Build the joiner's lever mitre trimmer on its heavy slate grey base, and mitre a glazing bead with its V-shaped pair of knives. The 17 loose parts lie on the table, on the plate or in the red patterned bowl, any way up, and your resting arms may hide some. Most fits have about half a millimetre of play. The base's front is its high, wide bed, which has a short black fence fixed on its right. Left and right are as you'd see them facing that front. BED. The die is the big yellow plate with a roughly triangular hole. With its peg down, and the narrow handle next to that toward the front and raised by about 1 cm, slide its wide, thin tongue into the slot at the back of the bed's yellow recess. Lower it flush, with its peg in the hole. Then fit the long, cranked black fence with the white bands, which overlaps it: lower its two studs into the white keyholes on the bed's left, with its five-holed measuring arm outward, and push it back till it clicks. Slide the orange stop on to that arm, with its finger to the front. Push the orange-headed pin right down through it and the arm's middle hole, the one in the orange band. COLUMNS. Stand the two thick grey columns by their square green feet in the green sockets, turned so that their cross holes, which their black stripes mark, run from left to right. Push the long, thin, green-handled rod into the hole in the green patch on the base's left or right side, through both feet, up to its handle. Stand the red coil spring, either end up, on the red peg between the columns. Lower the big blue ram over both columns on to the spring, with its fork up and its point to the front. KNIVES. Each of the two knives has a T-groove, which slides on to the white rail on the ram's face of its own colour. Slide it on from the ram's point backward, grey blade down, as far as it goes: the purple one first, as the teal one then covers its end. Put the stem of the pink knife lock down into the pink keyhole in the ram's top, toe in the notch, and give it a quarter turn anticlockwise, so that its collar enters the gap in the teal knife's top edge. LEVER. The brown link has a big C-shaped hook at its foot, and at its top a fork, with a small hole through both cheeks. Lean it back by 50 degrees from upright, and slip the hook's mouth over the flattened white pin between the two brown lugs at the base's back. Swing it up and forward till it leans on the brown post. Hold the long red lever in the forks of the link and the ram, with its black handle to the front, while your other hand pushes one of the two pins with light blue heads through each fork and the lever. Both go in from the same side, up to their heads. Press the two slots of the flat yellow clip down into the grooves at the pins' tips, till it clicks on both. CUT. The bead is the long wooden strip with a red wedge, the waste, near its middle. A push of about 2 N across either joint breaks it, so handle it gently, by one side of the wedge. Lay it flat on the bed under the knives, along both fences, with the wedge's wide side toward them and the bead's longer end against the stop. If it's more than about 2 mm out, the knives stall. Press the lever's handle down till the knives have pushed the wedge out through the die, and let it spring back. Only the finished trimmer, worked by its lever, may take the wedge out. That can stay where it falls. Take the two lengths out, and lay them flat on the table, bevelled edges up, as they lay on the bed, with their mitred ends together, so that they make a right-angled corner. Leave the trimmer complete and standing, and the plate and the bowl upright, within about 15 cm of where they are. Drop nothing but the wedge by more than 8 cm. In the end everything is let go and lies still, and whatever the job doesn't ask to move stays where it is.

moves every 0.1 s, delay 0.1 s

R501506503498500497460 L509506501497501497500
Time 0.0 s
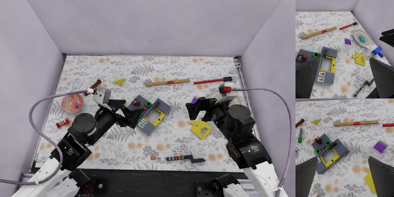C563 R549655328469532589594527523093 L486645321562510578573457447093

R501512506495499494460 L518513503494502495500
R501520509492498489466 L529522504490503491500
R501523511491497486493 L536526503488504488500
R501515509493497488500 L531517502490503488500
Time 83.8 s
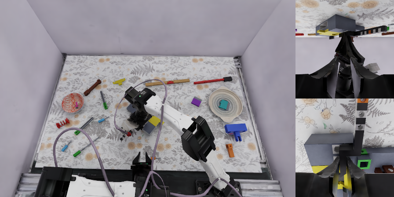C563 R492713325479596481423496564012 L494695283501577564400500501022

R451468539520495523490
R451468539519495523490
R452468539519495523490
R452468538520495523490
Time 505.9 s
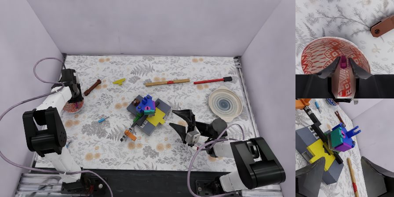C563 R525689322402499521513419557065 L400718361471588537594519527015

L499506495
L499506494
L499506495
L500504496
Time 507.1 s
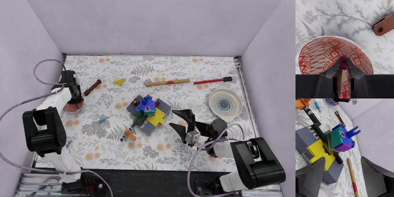C563 R525688322402499521513419557065 L400720359472589537595519527007

L500499500500500500494
L500499500500500500494
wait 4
L500495500
L500490500
L500484500
L500477500
L499471502
L499466504
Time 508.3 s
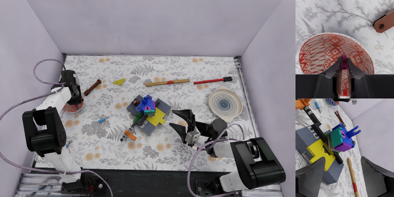C563 R525689322402499521513419557065 L400719358473590534595519526007

L499463504503500501493
L499460503503500501493
L497460499503499501493
L495461496503499501493
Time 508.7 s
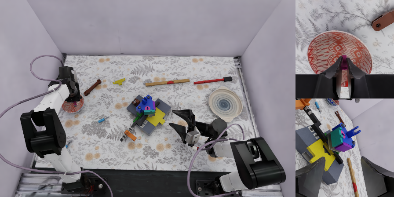C563 R525689322402499521513419557065 L400713359473590534595519526007

L492462486503499502493
L490462480503499503493
L499461477504504501493
L510463475505509500493
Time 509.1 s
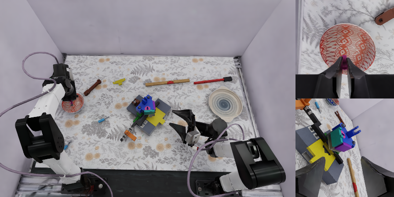C563 R525689322402499521513419557065 L398704356471589536594519528007

L523470480505515497493
L532475488506519495493
L541479498507522493493
L548483503508525492493
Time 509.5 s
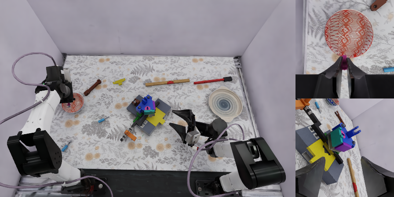C563 R525689322402499521513419557065 L401695350477587543597516519007

L555483506509527491493
L556482508511527491493
L541484509510520493493
L542483510511520493493
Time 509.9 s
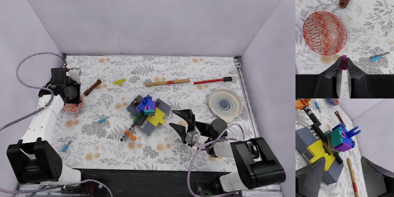C563 R525688322402499521513419557065 L415692350495586551600508497007

L544484510511521492493
L538486508510518494493
L543483508511520493493
L545481508512521492493
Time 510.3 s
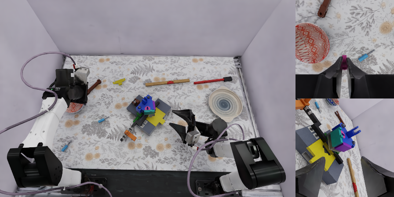C563 R525688322402499521513419557065 L425690351509583555598502481007

L538483507510518493493
L543481506511520492493
L546480505512521492493
L540482504511518493493
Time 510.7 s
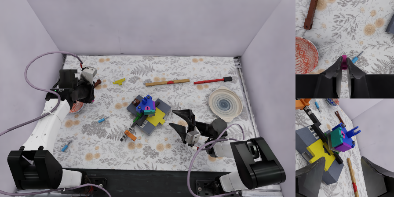C563 R525688322402499521513419557065 L434688352523579557594498466007

L545481503511520492493
L547480502512521491493
L540482502511518493493
L545481499511520492493
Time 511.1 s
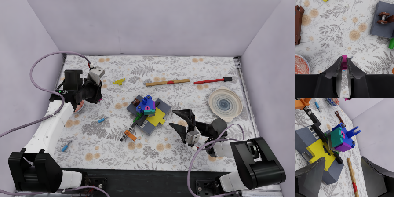C563 R525688322402499521513419557065 L445686351537573557587495451007

L547478498513522491493
L540480499511519492493
L544480496512521491493
L547478495512522490493
